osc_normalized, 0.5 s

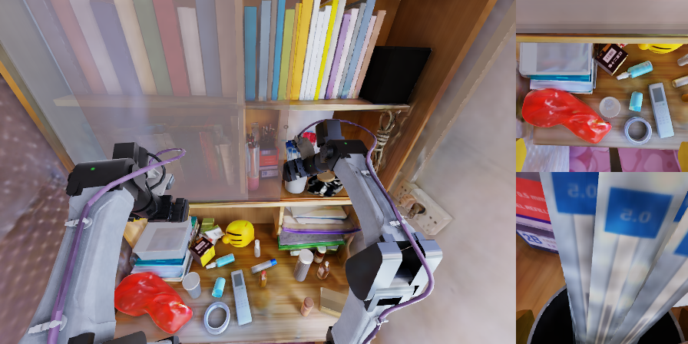R 444 -149 511, 67 30 -67, 42 -91 1, 88. L 276 257 475, 47 2 -88, 0 -100 -2, 93. Camera -83 21 872, 82 -5 -57, -4 -100 3

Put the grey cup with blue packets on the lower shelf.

[-0.378, -0.153, 0.240, 0.051, -0.087, 0.038, -0.91, 0.000, 0.000, 0.000, 0.000, 0.000, 0.000, -1.00]
